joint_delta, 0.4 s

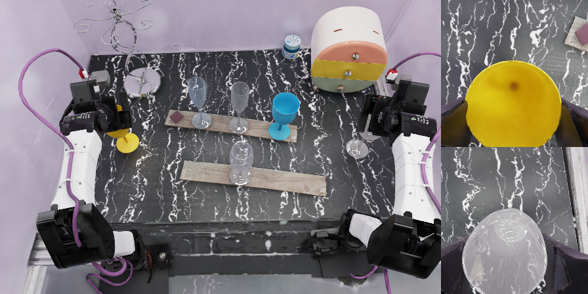R joints -21 62 58 -44 -5 -3, 269 -394 193, 65 -18 -74, -27 -96 -1, 68. L joints 6 77 67 -35 1 1, 359 338 190, 70 5 -72, 8 -100 1, 79. Camera -174 47 962, 47 -1 -88, -8 -100 -3

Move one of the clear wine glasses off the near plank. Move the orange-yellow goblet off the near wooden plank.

R466551468611533529489 L509519442573490495488
